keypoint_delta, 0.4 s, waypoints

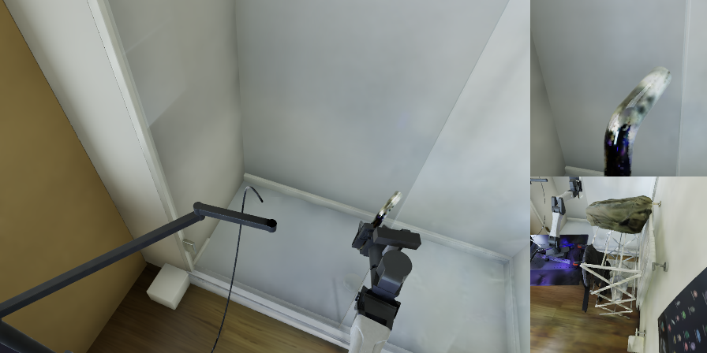R 282 756 483, 13 0 99, 99 9 -13, 57. Camera 1010, 0 76 66, 100 -1 0

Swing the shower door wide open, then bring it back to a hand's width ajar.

R499506501497502501508504498
